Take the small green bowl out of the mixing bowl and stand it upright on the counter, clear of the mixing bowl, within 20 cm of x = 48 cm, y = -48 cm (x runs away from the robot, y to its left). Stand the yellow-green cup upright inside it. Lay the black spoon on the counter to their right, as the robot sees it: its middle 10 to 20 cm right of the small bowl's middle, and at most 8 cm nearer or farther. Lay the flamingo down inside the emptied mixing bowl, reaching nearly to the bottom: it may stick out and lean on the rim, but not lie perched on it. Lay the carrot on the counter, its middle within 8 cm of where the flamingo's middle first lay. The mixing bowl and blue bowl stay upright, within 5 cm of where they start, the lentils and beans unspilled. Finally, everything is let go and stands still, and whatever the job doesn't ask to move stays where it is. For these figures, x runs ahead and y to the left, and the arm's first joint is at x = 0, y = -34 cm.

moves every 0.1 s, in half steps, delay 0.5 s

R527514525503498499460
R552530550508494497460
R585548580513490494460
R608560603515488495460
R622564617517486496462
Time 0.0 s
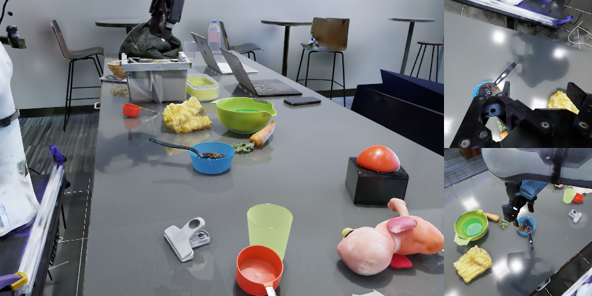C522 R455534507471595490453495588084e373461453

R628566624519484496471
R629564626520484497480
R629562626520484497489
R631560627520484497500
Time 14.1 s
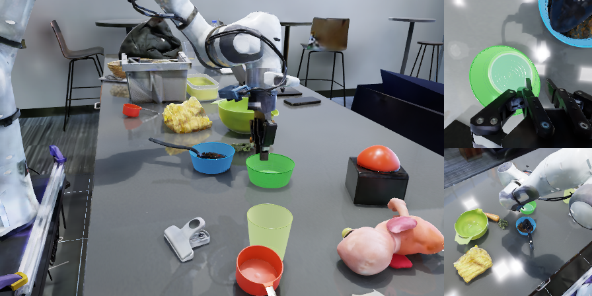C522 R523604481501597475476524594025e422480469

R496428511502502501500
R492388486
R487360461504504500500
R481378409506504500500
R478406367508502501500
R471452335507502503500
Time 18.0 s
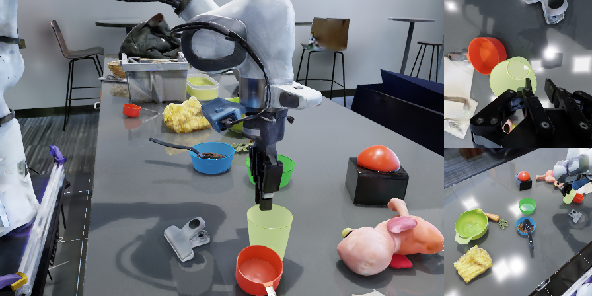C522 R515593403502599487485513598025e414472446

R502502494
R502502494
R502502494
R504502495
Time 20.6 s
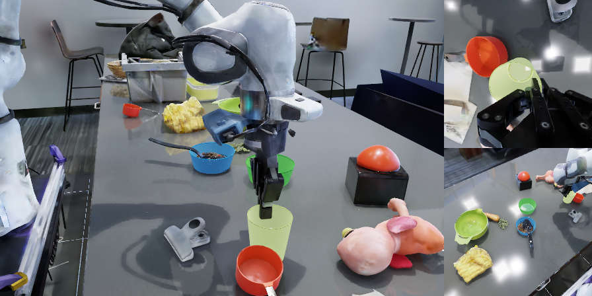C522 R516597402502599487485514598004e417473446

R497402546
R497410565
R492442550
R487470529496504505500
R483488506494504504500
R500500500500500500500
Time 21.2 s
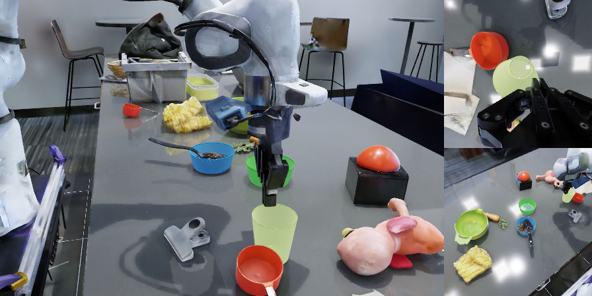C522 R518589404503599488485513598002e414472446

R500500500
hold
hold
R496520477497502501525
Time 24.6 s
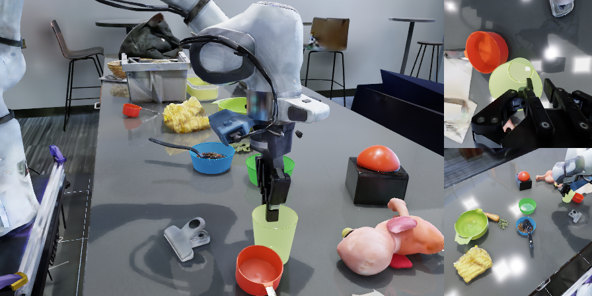C522 R518597402501599487485513598012e419475446

R497496501
hold
hold
hold
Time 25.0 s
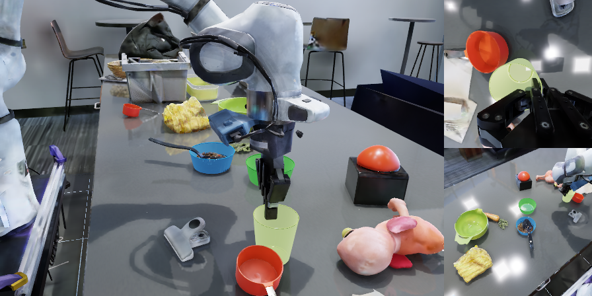C522 R518597402501599487485513598004e419475446

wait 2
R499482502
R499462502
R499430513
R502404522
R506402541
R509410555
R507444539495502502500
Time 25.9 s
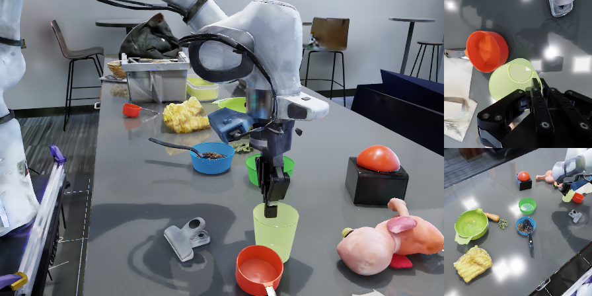C522 R518596402502599487485513598004e418474446

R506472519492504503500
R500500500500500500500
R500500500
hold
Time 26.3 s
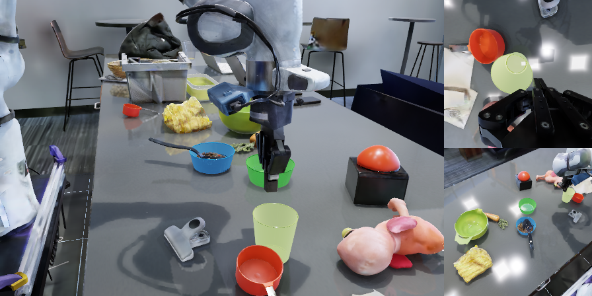C522 R518584407503599489484511598000e412471446

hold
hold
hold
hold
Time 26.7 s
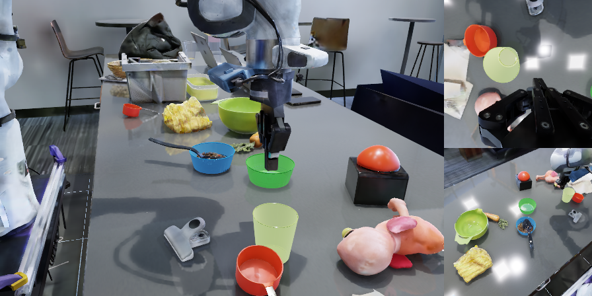C522 R519578412504599490483510598000e409469447

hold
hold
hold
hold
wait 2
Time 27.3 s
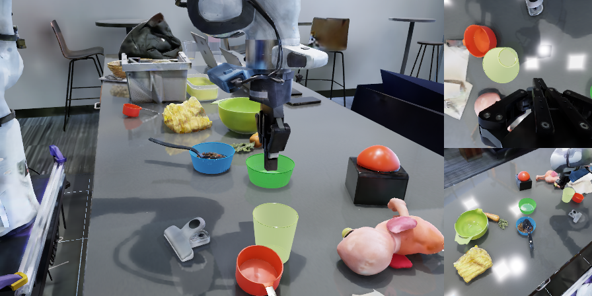C522 R518578413504599490483510598000e409469447

R507504477502500501540
R510510452506500502540
R515526422509500504540
R522544403515500506540
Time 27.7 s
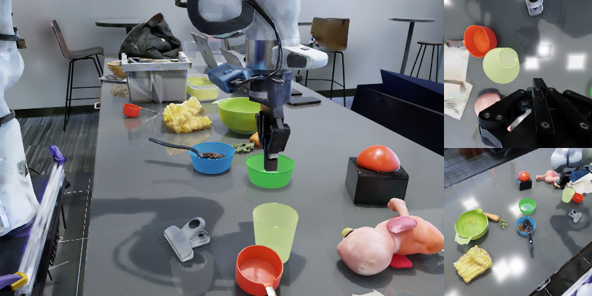C522 R518579413504599490483510598000e409469447

R524562409514498508540
R527574423514498508540
R526560454509498505540
R524542481505496504539
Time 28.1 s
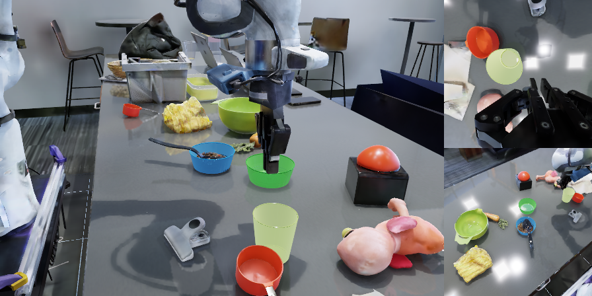C522 R518579408504600492484508598019e410470446

R522520498503496503530
R519508505502496501522
R516504504502498501513
R512504502502498501505
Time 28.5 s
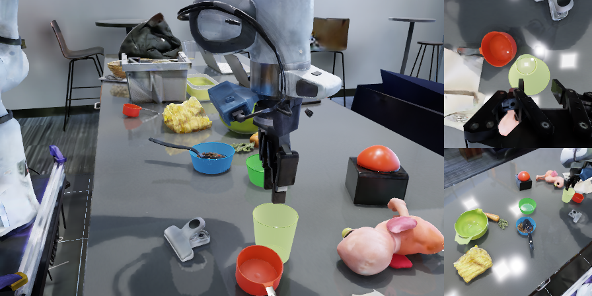C522 R518585396502600498485502599049e416473442

R509506499
R507508498
R503506497
R501504498
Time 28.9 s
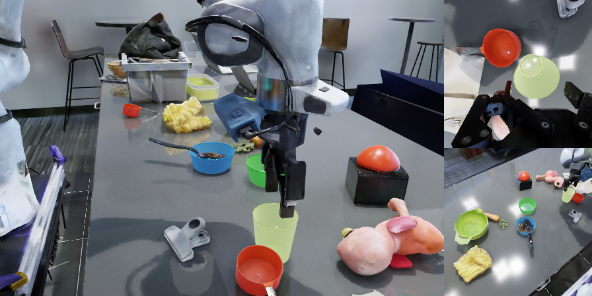C522 R520588395501600499484501599084e420476441

hold
hold
R498496499
R497496501
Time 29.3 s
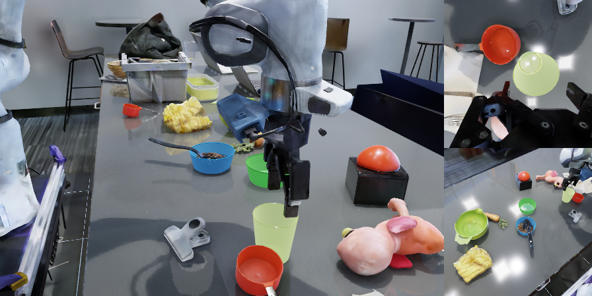C522 R521589395500600500483500599084e421476441

hold
R499498504
hold
hold
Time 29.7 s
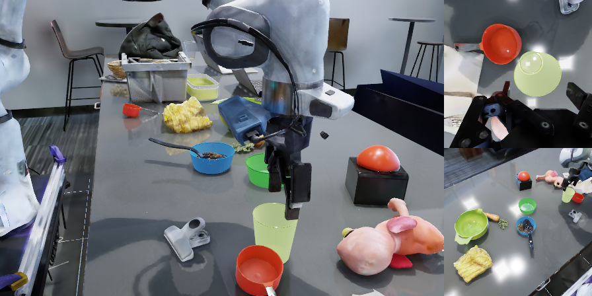C522 R522589395500600500483500599084e422477441

hold
hold
R494512500
R490526498
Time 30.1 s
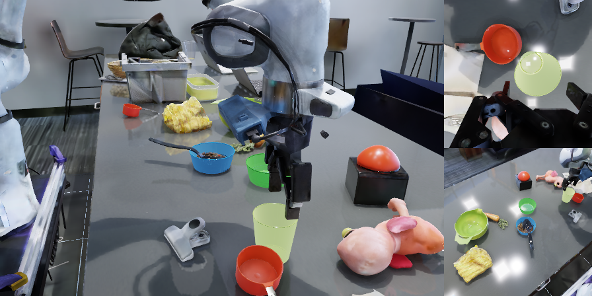C522 R522589395500600499483501599084e422477441

R487538499
R486548497
R491548495
R497546492
R498540493
R500534494
R502524494
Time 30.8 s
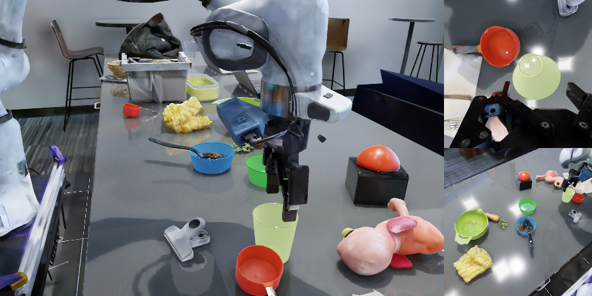C522 R520591395499600500484500599084e422477442

R502518494
R504512495
R504512495
R504512495
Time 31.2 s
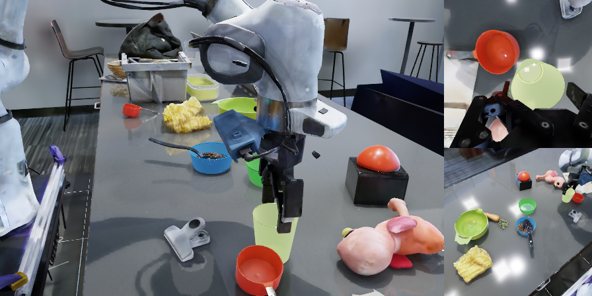C522 R519596395498600500484499599084e423478441

R504512495
R501510496
R501508498
hold
hold
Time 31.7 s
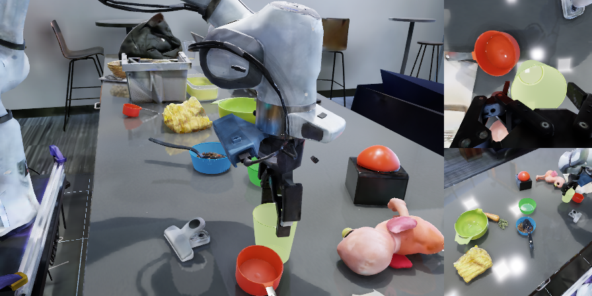C522 R519597395498600500484499599084e424478441

hold
hold
hold
R502496501500500500460
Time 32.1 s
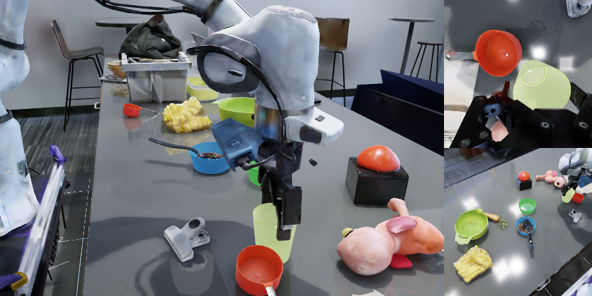C522 R519599394500600499483501599084e424478441

R502496501500500500460
R502496501500500500460
R502496501500500500460
R500496500500500500460
